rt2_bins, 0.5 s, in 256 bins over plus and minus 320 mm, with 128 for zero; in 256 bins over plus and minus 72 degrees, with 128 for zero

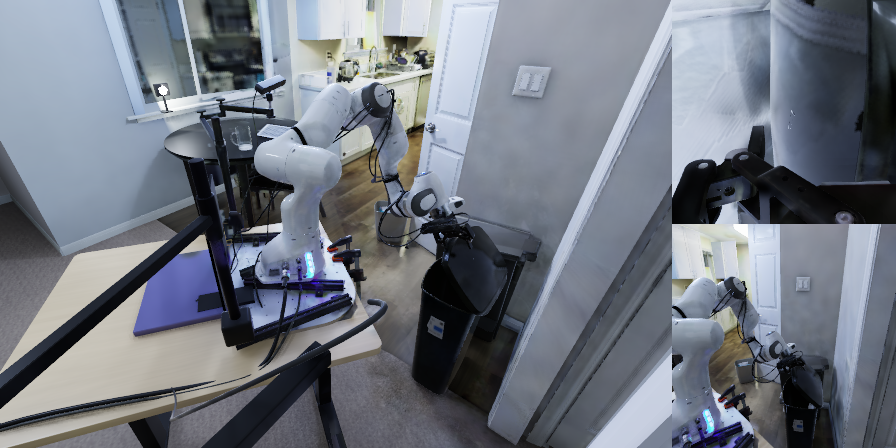R 628 19 -55, 40 -35 -85, -49 70 -52, 88. Camera -142 -825 709, 25 81 -53, 96 -29 0

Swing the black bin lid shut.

0 117 143 107 116 125 125 0
